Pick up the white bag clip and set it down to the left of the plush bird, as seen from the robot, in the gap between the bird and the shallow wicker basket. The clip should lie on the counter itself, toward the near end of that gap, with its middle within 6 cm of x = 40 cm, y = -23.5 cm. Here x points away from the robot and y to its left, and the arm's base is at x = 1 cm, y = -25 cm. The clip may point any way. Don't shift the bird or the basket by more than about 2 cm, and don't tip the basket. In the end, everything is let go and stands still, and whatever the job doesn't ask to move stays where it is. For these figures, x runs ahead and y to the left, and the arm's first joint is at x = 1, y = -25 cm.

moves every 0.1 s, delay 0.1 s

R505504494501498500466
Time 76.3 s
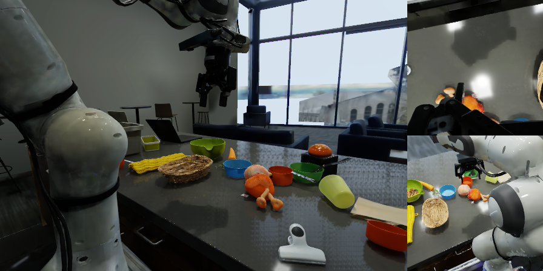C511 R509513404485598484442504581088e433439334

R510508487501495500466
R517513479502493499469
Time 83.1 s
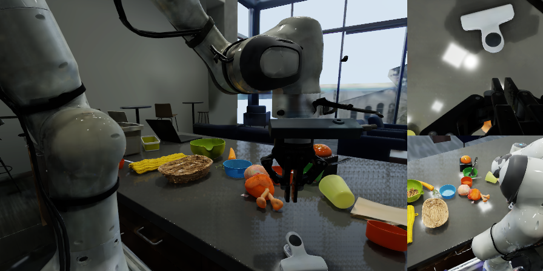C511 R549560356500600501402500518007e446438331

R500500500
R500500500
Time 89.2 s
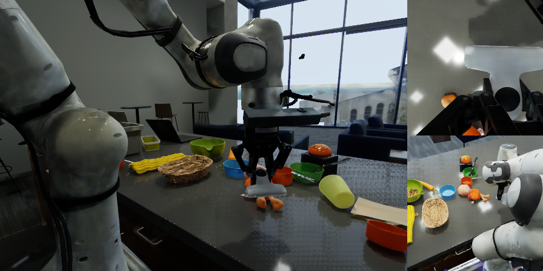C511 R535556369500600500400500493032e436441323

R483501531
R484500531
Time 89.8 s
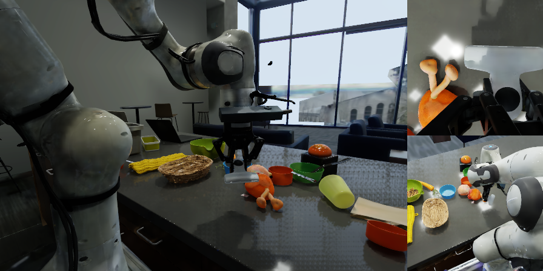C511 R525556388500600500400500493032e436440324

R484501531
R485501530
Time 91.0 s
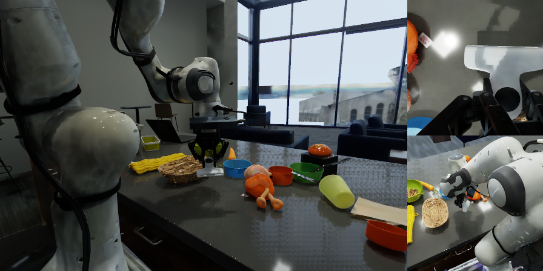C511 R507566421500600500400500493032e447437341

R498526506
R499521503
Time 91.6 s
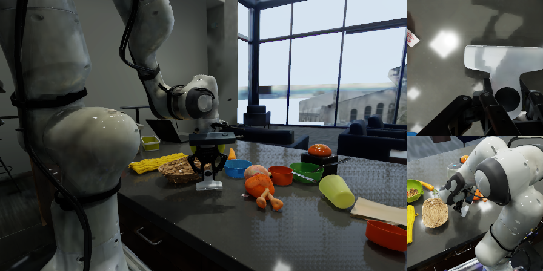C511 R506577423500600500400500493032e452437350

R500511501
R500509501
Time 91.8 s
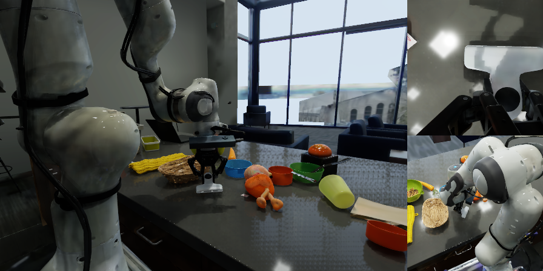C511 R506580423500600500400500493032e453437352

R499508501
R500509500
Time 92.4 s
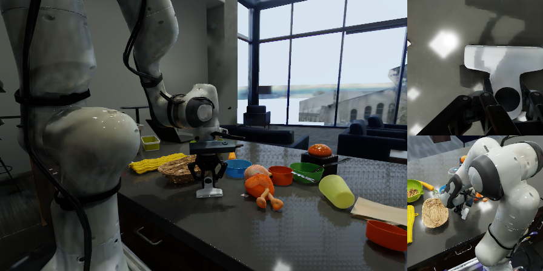C511 R506583423500600500400500493032e455438356

hold
R500500501500500501523
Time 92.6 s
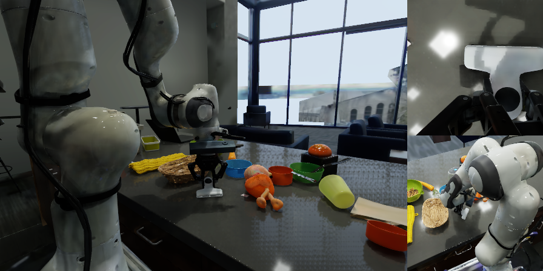C511 R506583423500600500400500493032e455438356

R500500500500500501523
R500500500499500500523
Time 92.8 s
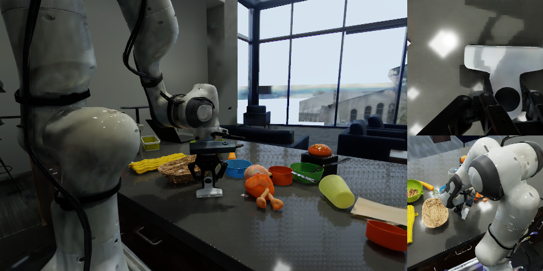C511 R506583423500600500400500493035e455438356

R500500500499500500515
R500490500500500500506
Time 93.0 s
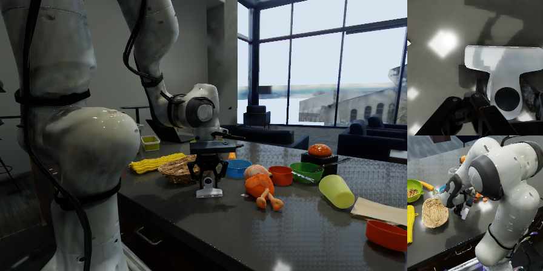C511 R506583423500600500400500493052e455438355

R500480500
R499460499500500500534
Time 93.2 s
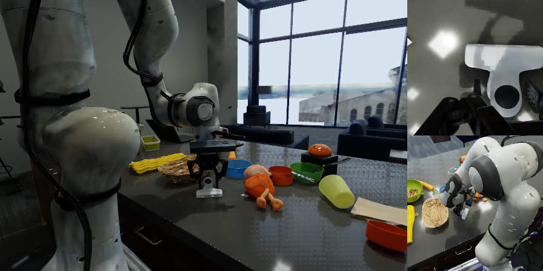C511 R506581424500600500400500493054e454438354

R499449498499500500534
R500442498499500500531
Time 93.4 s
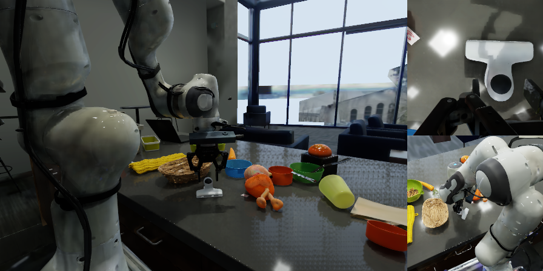C511 R506573424500600501400500493062e450437347

R500445498499500500521
R500470498499500500512
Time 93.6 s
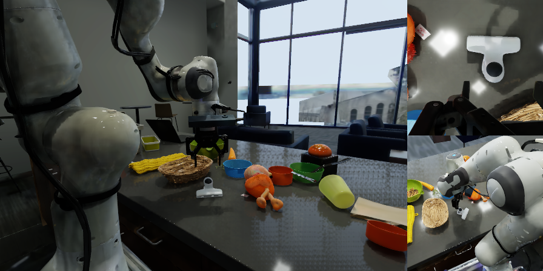C511 R506561424499600501400500493081e446437339

R500492498
R501506499
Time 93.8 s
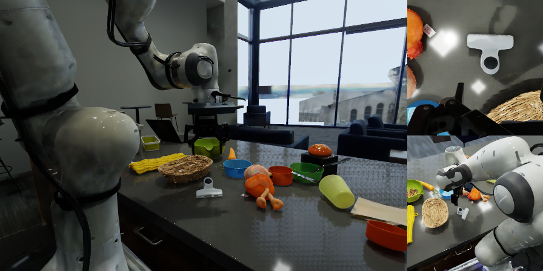C511 R506555423499600500400499493088e443437336

R502502500
R501498499
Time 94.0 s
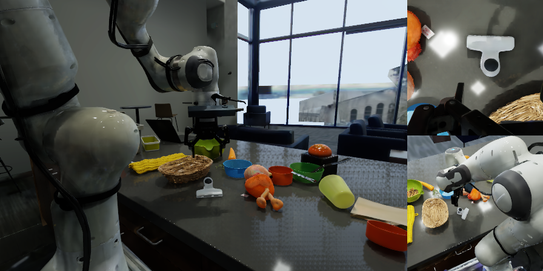C511 R506556423499600500400499493088e444437336

hold
hold
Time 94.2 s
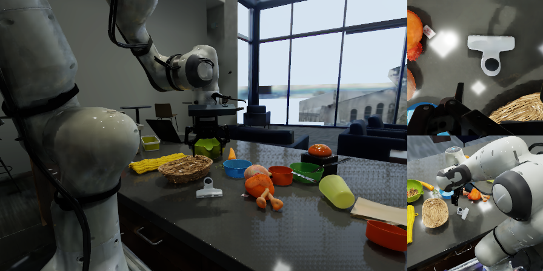C511 R506556423499600500400499493088e444437336

hold
hold
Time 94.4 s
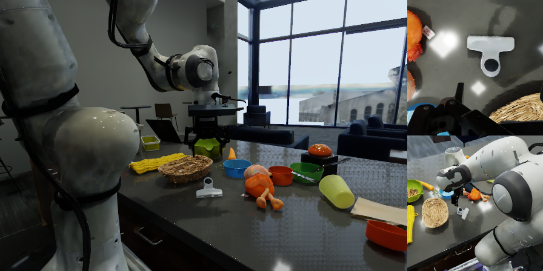C511 R506556423499600500400499493088e444437336

hold
hold
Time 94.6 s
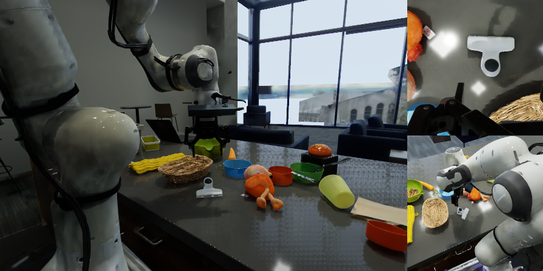C511 R506556423499600500400499493088e444437336

hold
hold
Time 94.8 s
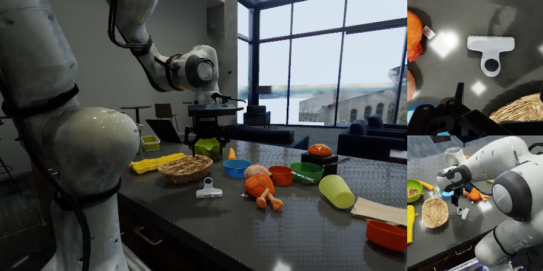C511 R506556423499600500400499493088e444437336

hold
hold
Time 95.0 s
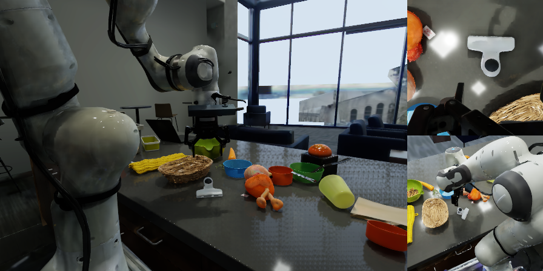C511 R506556423499600500400499493088e444437336

hold
hold
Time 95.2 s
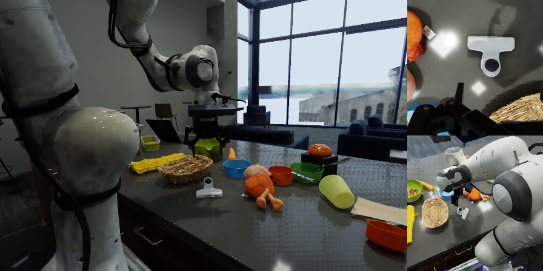C511 R506556423499600500400499493088e444437336

hold
hold
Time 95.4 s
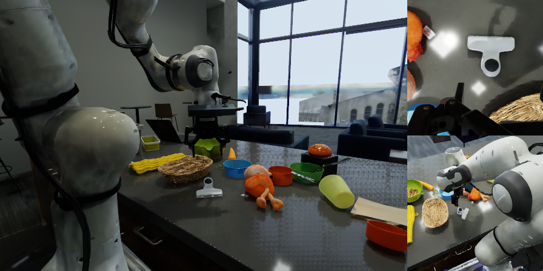C511 R506556423499600500400499493088e444437336

done
